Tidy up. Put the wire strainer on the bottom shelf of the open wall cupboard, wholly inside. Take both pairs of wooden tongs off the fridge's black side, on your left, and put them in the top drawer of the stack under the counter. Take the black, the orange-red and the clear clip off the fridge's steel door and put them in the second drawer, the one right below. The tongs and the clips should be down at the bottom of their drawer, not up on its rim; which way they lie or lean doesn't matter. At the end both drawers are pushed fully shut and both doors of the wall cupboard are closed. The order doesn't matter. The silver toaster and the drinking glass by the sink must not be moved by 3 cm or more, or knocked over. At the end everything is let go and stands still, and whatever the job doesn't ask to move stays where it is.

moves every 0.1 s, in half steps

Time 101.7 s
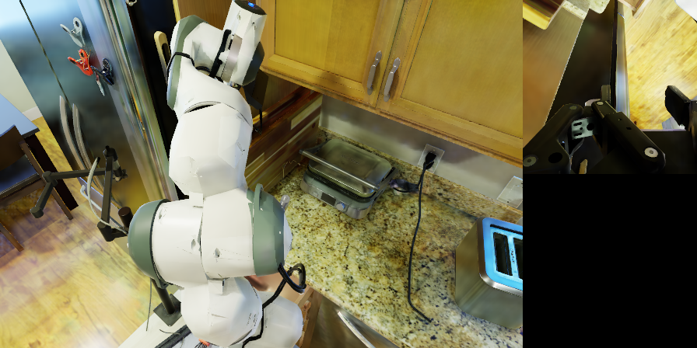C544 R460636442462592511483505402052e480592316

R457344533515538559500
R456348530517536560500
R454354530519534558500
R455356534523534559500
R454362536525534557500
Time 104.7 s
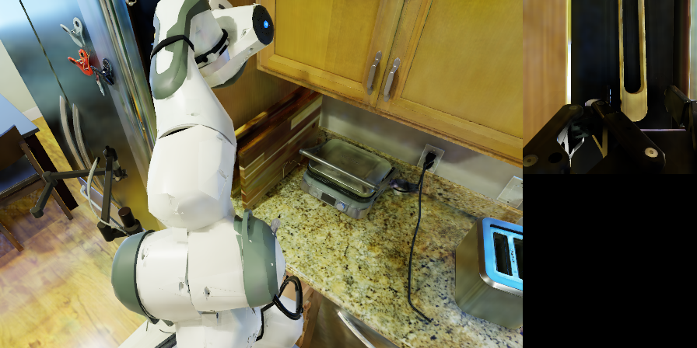C544 R434587460427535558437499422052e478594306

R490492516501498502492
R493488513501496502492
R491488510502496500494
R491488510
R491490510
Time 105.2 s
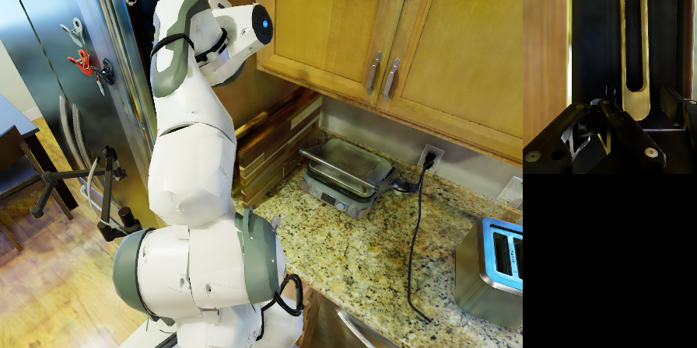C544 R433586461426534558438500422044e478594307

R496494509
R499498506
hold
hold
R503502497
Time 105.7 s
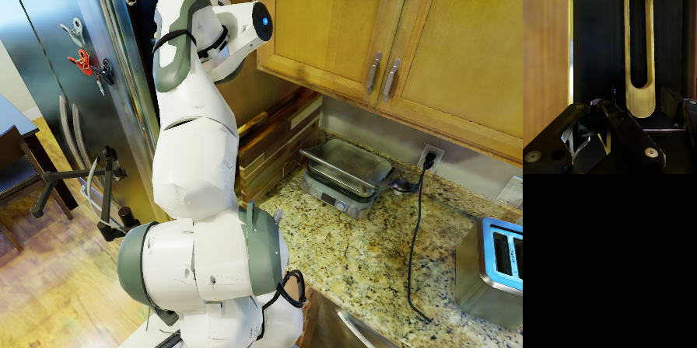C544 R433585462425534558439499421044e479593309

R503502495500500500491
R501502494500500500491
R501504496500500498494
R501504496
R501504496
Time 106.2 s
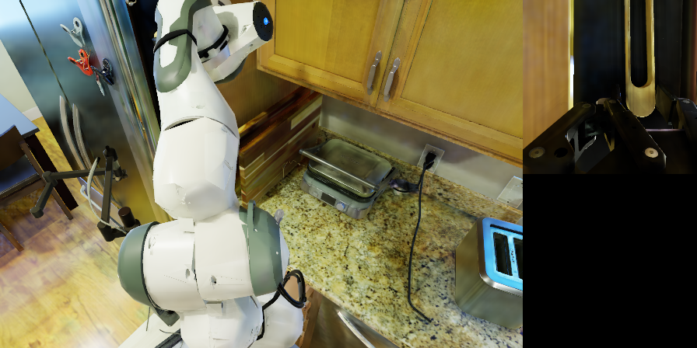C544 R433585462425533558439500421036e479593309

R501504496
R501504496
R501504496
R501504496
R501504496
R501502496500502500464
R501502496500502500464
R500502498500502500467
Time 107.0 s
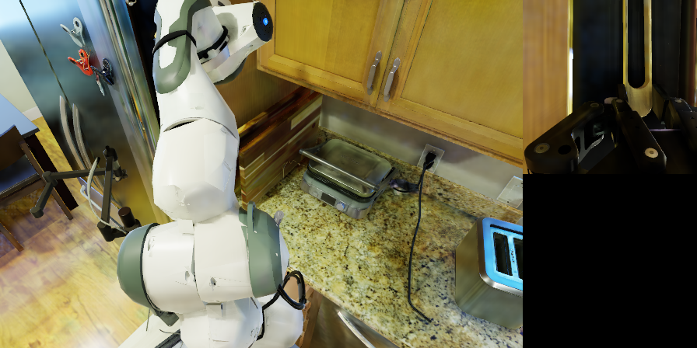C544 R433586462426534558439500421025e479593308

R500500500500502500475
R502500500500502502475
R501498502500502502475
R501498502
hold
hold
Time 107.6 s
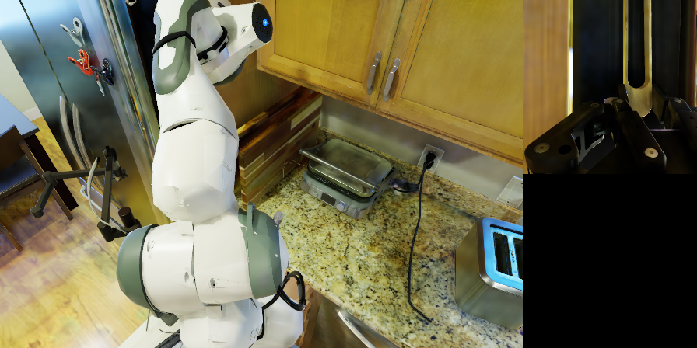C544 R433586462426534558438500421025e479593308

hold
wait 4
R515490487
R531482474
R550482456497500497490
R562488439494498492490
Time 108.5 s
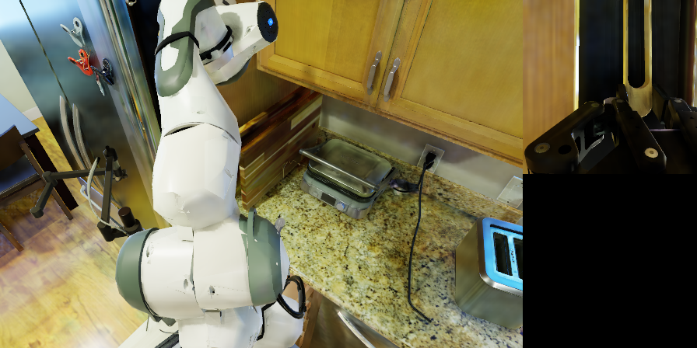C544 R437583459427533559437500422024e479594305

R556522429488496483490
R546550429481496475490
R527596430475496465490
R514626431471496458490
R508652432466496453490
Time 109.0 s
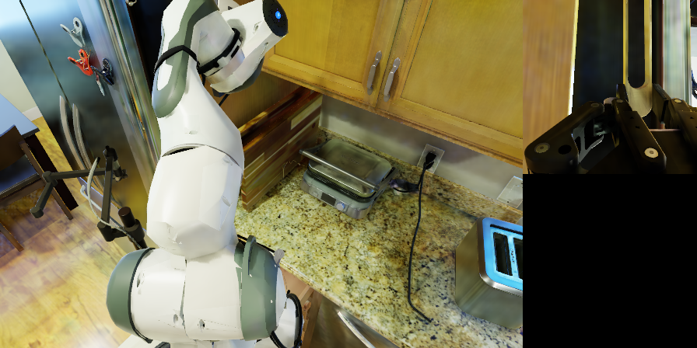C544 R444595448433551554438503421024e477596298

R509664430463496448490
R508670432463498448490
R512670435465498448490
R513668439466498453490
R514666444468498455490
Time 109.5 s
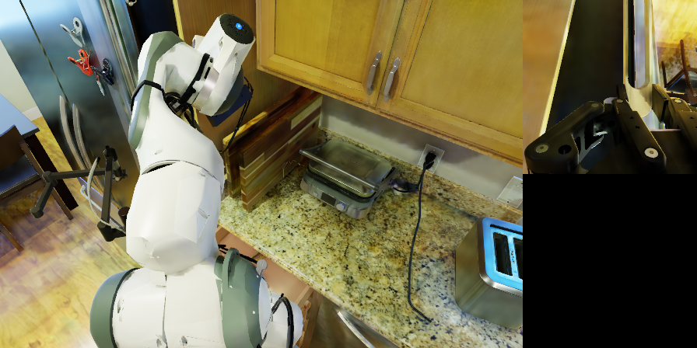C544 R444626438453579540441505420024e473598294

R512662451471498460490e462510495
R512660458472498464490e465508502
R512656466473500467490
R513654472474500469490
R511648482479500474490
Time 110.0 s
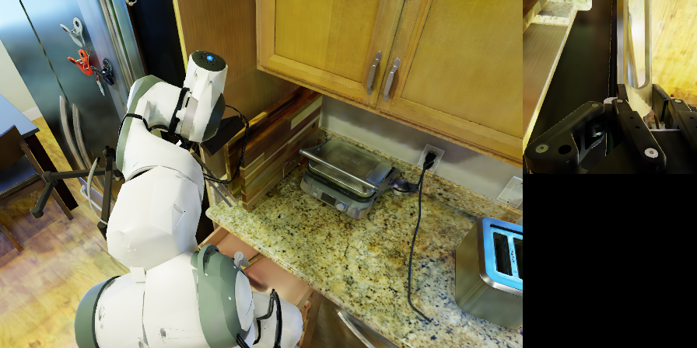C544 R444657430470592524443503418024e468599294

R508646494480500479490
R506646501482498481490
R503646505481498483490
R500646508481498483490
R498644510481498485490
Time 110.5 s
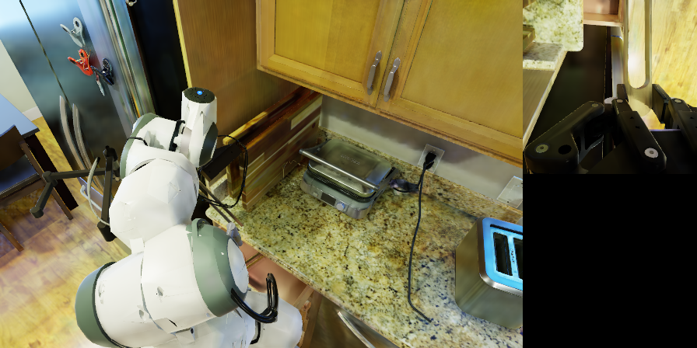C544 R445685428481597513443500418024e467597302

R496642509483498486490
R493640511482496488490
R491632510482496488490
R489626512484496490490
R487616513483498492490
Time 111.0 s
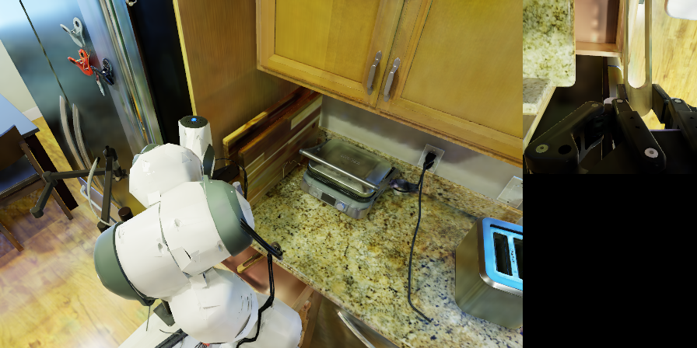C544 R446711428490599504443498418024e469594319

R487608513485498494490
R484598515487498495490
R482590514488496497490
R480584514488498497490
R480580516488498499490
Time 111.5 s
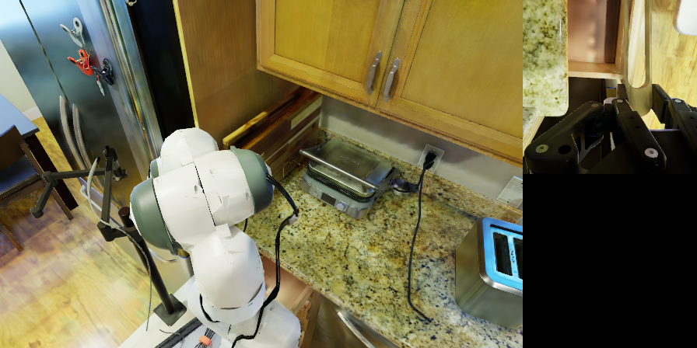C544 R446729427497600497443496418024e477594338

R477576517488498499490
R477576519488498499490
R477578519489498502490
R479584520489496502490
R479590518488488505490
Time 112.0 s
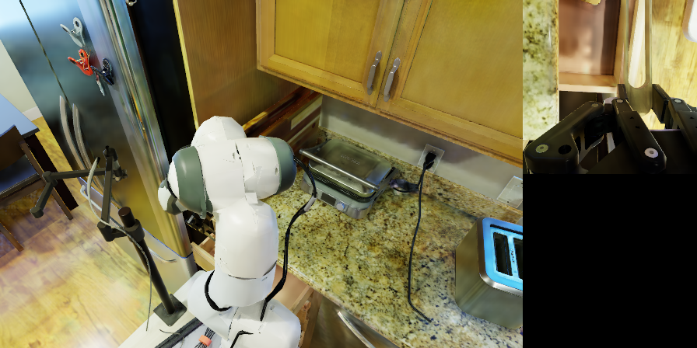C544 R446743427500600491445493417024e487599356

R480594516488480507490
R482588516488466514490
R486582515491454520490
R492570517494442525490
R498560516495434528490
